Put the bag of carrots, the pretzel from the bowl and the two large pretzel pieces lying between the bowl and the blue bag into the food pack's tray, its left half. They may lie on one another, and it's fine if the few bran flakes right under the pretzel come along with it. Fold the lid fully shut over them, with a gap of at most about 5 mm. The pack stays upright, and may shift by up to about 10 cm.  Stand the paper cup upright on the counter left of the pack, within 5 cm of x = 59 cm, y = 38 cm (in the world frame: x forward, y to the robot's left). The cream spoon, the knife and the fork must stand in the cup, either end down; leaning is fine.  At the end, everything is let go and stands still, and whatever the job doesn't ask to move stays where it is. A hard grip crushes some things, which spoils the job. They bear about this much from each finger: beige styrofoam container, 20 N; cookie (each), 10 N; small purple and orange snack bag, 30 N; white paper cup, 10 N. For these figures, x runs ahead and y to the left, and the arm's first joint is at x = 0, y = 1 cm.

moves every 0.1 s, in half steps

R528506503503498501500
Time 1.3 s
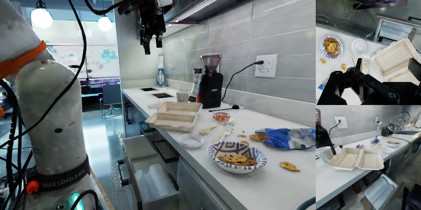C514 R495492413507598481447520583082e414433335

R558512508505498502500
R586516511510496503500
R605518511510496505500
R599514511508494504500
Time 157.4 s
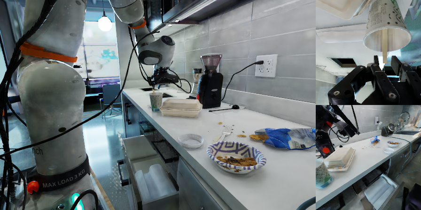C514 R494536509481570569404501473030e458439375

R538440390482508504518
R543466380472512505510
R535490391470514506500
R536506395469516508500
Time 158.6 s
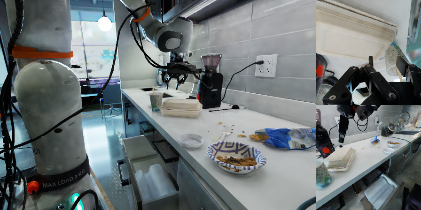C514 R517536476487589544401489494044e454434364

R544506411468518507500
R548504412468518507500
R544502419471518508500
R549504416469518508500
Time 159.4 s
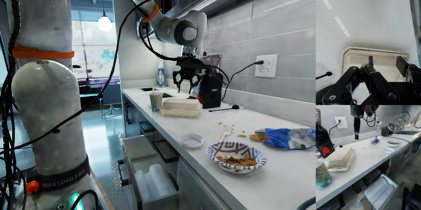C514 R530538455488597523402485512044e457434362

R555514426469518508500
R558514423467518507500
R561514420467520507500
R555512426468518507500
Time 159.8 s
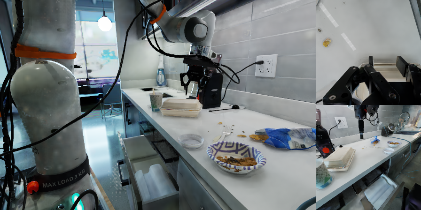C514 R538540445487599511403485521044e462436363

R558512423467520507500
R561514418467520507500
R557512426468518507500
R560512422467520507500
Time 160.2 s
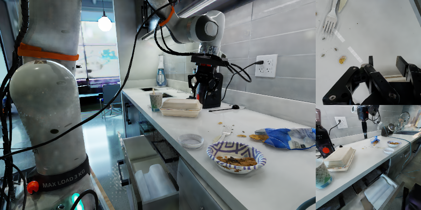C514 R545542435484599500406485530044e467438365

R563512419464520506500
R559510425468520505500
R560512422466520505500
R563514417464522506500
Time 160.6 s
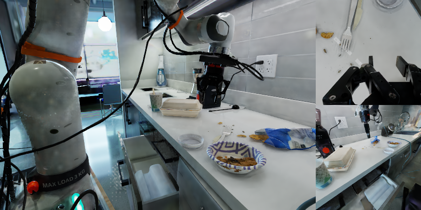C514 R553545425482598488409487539044e473441367

R558512423466520505500
R558526428464522506500
R555538431464522506500
R548542437464522506500
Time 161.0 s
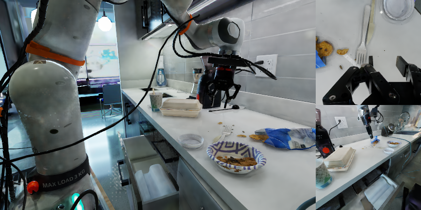C514 R560549415477595477413491548044e480447370

R540546450466520505500
R531544462470518504500
R526538470473514501500
R521530474475512500500
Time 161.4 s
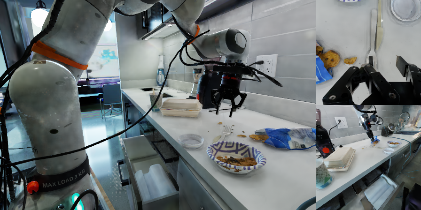C514 R563557411473591469416493554044e486453373

R516518478478510499500
R514512478481510500500
R512508479483508499500
R512508479483508499500
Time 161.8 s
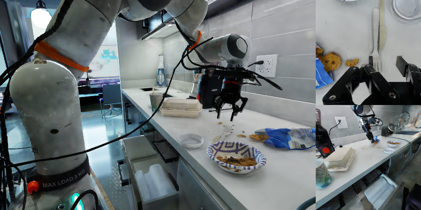C514 R564560411472590466417495556044e489457375

R511508477483508499500
R509510478483508499500
R508506480483508499500
R508500480485506499500
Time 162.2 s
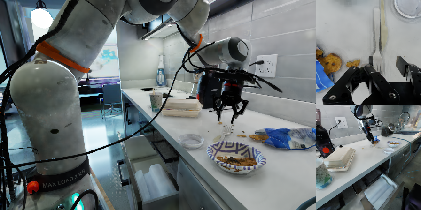C514 R565563410470588464418496558044e490459376

R507496483487506498500
R507492483489504498500
R506490481489504498500
R506490481489504498500
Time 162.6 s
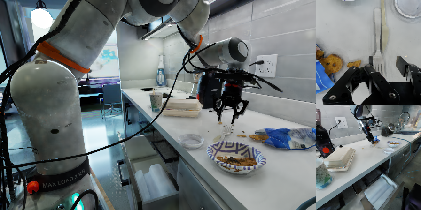C514 R565563409470588462419498558044e491460376

R505492484491504499500
R503496490494504500500
R502500495
hold
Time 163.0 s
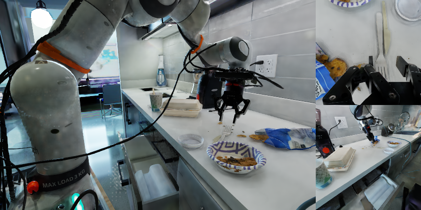C514 R565562408470587460420500560044e491460377

hold
hold
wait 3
R498516501500498500500
R496530501
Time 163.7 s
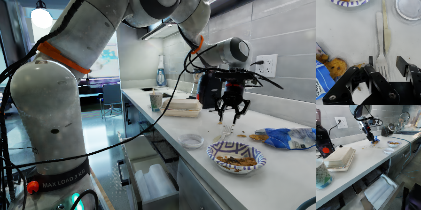C514 R566563408470586460420500560044e492461377

R498532501
R499538503502496499500
R503538501
R506536504503496497500
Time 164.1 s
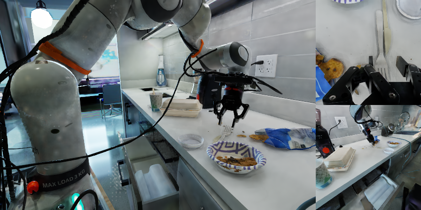C514 R565567408469585458420499559044e493463378

R506530504503496497500
R506528504502496495500
R506528504504496494500
R506526504504498494500
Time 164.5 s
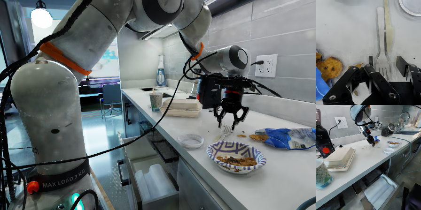C514 R565569408469585458419500559044e493464379

R503526503505498496500
R503528501
R503524501
R503520501
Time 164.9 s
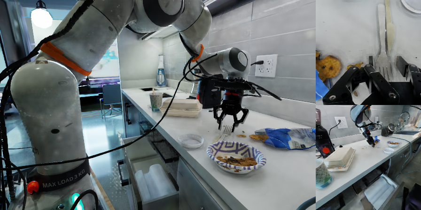C514 R565571408469585458419500558044e494465379

R503514501505498496500
R503512501505498496500
R500508500
R497504497
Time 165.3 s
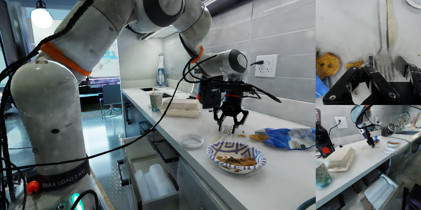C514 R566574409471586459419500558044e494465379

R497500497
R497494497
R497494497
R497494497
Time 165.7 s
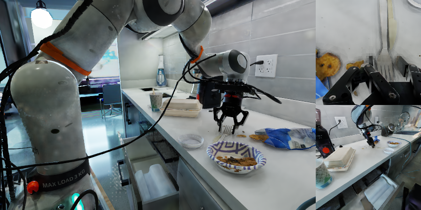C514 R565574408471587459419500558044e494464379

R497494499
R498496501
hold
hold
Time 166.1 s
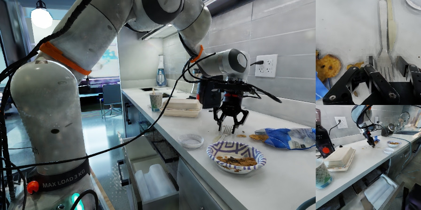C514 R565573408471587459419500558044e493464378

hold
hold
hold
hold
hold
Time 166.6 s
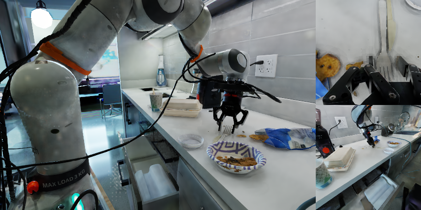C514 R565573408471587459418500558044e493463378

R502502499500500500460
R500504500500500500460
R500504500500500500460
R501502502500500500467
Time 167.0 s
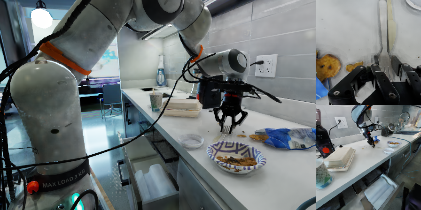C514 R565573408471587459418500558026e493463378

R501502502500500500474
R501504502500500500474
R501504502500500500474
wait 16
R501478502
R499454504
R491420516510494499490
R482388527520490495490
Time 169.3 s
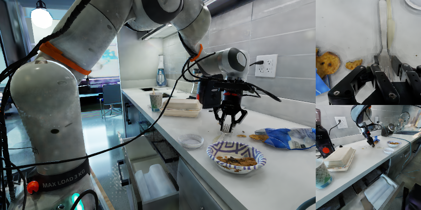C514 R566571410472588460417499556026e492462378

R470360536528486495490
R458348538532484495490
R445352538537484496490
R438360540537482498490
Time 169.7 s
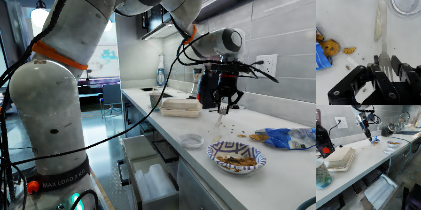C514 R564552418479593471412495548026e485452373

R429376547537482498490
R425388553539480497490
R423408558537482498490
R423424558533484497490
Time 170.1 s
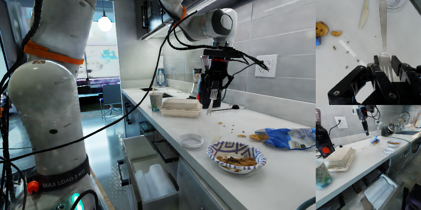C514 R556538429483598486408490537026e475443368

R431440547527488499490
R432450549527488499490
R433454552527488499490
R438458548525488498490
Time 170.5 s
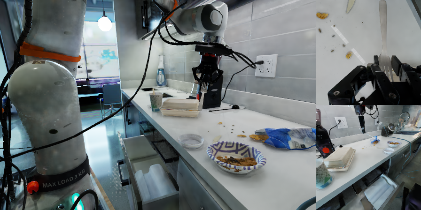C514 R549533438485599498405487529026e469439366

R435456552525488498490
R432454555527488497490
R437456551525488498490
R433454552525488498490
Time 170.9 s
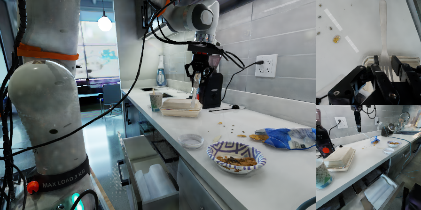C514 R542529448487599508403486522026e464437364

R433454557527486497490
R437456551525488498490
R436456554525488498490
R435454556525488498490
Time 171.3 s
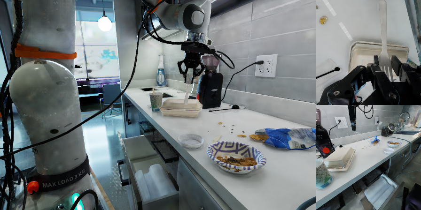C514 R534525458488598518402485514026e460435364

R440456552525488498490
R436454555525488498490
R435454558527486497490
R442456552524488496490
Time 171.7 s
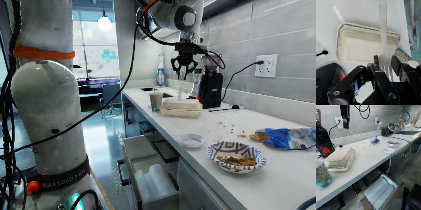C514 R527521469488595528401486505026e456434363

R438456553524488496490
R436454555526488495490
R441456550525488498490
R440454552525488498490
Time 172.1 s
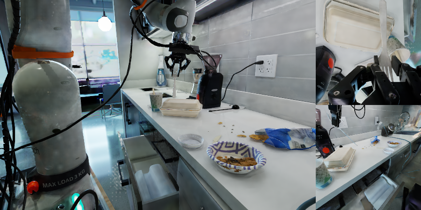C514 R520517479488592538401488498026e454433363

R439454557525486498490
R444456553524488496490
R441456556524486496490
R438454559527486497490
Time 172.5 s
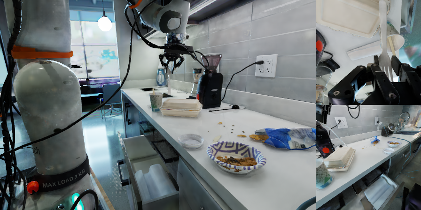C514 R513513489487587547401490490026e452433364

R443456551525488498490
R443456555525488498490
R442456558527486497490
R445460555524488496490
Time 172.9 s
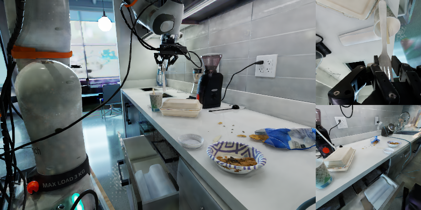C514 R505508498485581556402493483026e451433365

R447470554522488497490
R454478550520488497490
R460484545519490500490
R467488541517492501490
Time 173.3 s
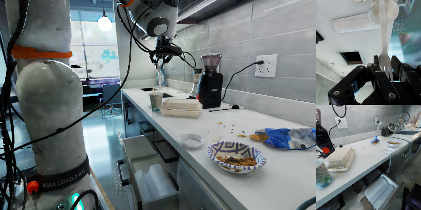C514 R499507506483577562403497477026e451433366

R476490529513494500490
R479490526511494501490
R481488524511494501490
R482488523511496501490
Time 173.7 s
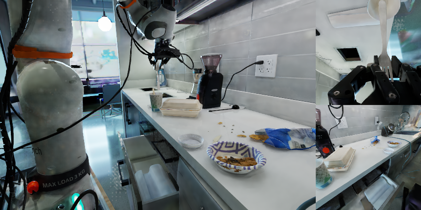C514 R496507509482575564403499475026e451434367

R482488523511496501490
R482488523511496501490
R480488522511496501490
R483486518509496501490
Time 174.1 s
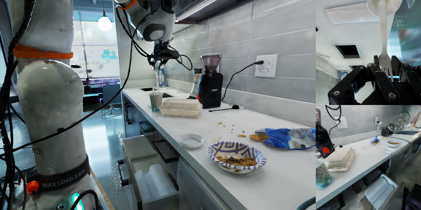C514 R495508511482573566404500473026e452434368

R487486513507496502490
R491484510505498502490
R494484508505498502490
R494482508505498502490
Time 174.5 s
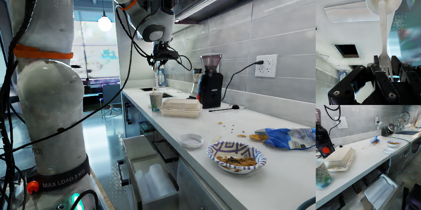C514 R494508512481572566404500473026e452434368

R494482508505498502490
R494482506
R496486506
R498490501
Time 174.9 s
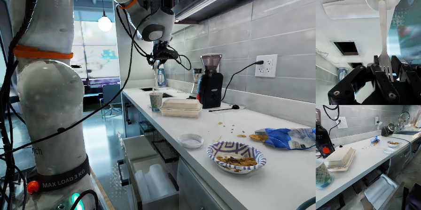C514 R493506513481571568404500472026e452434368

R499496498
hold
R499500496
R499500496
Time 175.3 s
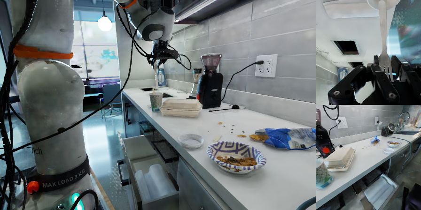C514 R494506513481571568404500472026e452434369

R497500497
R497500497
R497500497
R497500497
hold
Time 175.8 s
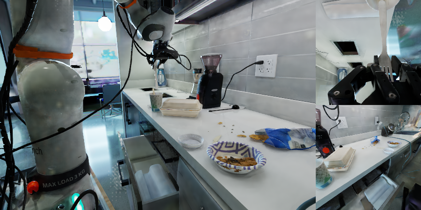C514 R493506513480571568404500472026e452434369

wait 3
R501520497
R501544497
R501570497
R502590499
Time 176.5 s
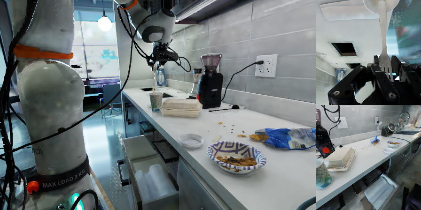C514 R492510512478571567404499471026e452435369

R505600502
R508596506
R507578508501506496490
R505564509502506495490
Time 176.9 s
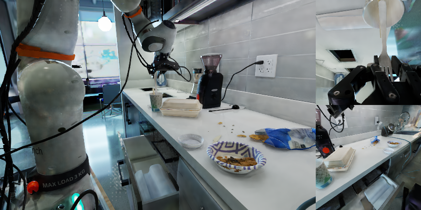C514 R493522512478571567405498470026e455436372

R503554508502504495490
R503548508502504495490
R504544505501504496490
R506538504501506496490
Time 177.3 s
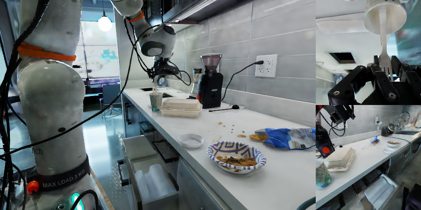C514 R493527512478571567405498470026e457438374

R506536504501506496490
R504534505502504495490
R504534505502504495490
R504534505501504496490
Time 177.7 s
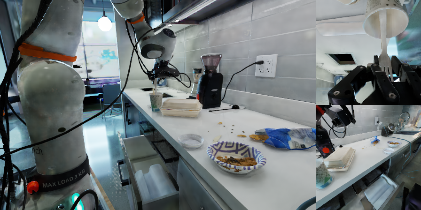C514 R493530512478571567405498470026e458438375

R506532504501506496490
R506526504501506496490
R504520505501506496490
R503516503501504496490
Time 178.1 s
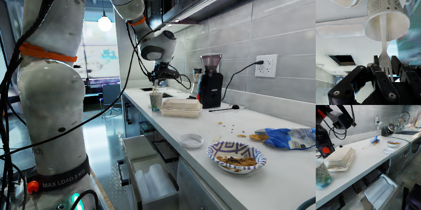C514 R493532512478571567404498471026e459439375

R503514503501504496490
R503514501
R504510501
R504506499
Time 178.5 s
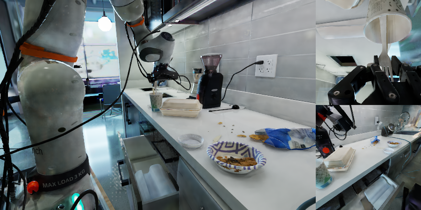C514 R493534513480571568404500472026e459439376

R504500499
R504498499
R502496499
hold
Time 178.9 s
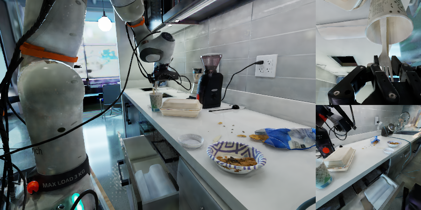C514 R494534513481571568404500472026e459439376

hold
hold
R498498501500500500514
R500496500500500500514
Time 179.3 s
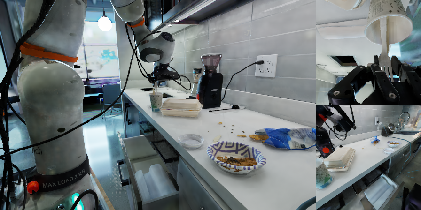C514 R493534513481571568404500472029e459439376

R500496500500500500514
R500496500500500500508
R504474482
R509454465
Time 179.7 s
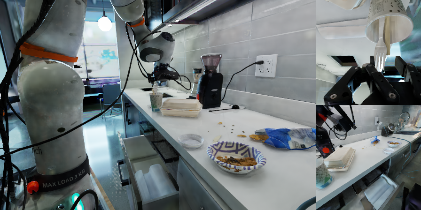C514 R494533513481571568404501473040e459439375

R519434439498500501495
R521426413495502504495
R525448394485506505495
R528474383475512506500
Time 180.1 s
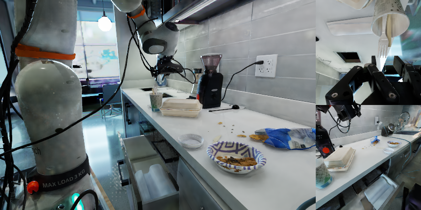C514 R500524505482571568403501474035e454435369

R520496396473512507500
R520514398469514508500
R524522397467516509500
R523524408469514508500
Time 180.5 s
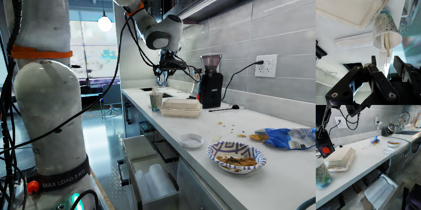C514 R504524492485578560402496481035e450433364

R528522404469516508500
R529522399468516507500
R525518407470516506500
R527518404468516507500
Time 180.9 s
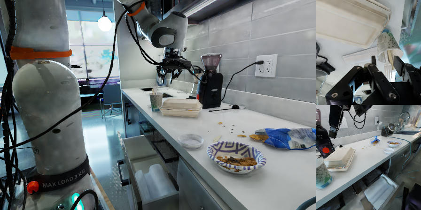C514 R510528481487585552401491488035e449432362

R527518400467516507500
R524516409471516508500
R529516406470518506500
R532518400468518507500
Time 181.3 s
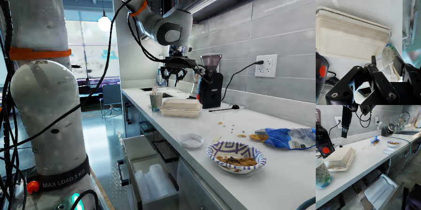C514 R515530471488590542401488496035e449432360

R526516409470516506500
R528516404468518507500
R530516401467518507500
R527514411470516506500
